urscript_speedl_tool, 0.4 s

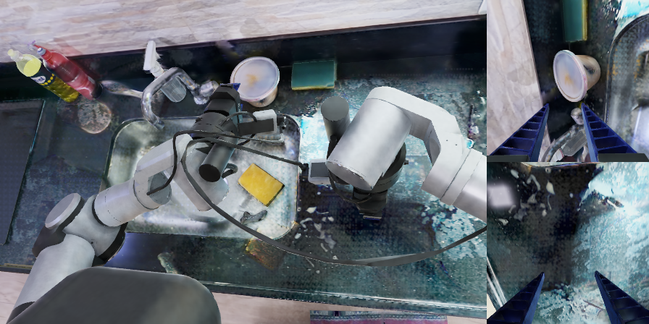R 44 755 189, -4 100 0, 15 0 99, 75. L -213 715 410, 15 60 78, -12 80 -59, 49. Camera 1005, -26 91 32, 96 27 0

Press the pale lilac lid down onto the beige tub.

speedl(in_tool([0.000, 0.000, 0.000, 0.00, 0.00, 0.00]), a=5) # right
rq_move(73) # right
speedl(in_tool([-0.002, 0.000, 0.001, 0.00, 0.00, 0.00]), a=5) # left
rq_move(131) # left
